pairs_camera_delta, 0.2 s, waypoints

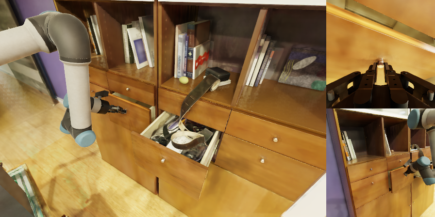R -239 17 930, 63 20 75, 77 -6 -63, 13. Camera 708, 1 -82 -57

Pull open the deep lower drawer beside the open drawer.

position x=-6 y=+8 z=-12 rotation rx=+0.0 ry=+0.3 rz=-0.1 grip=-13
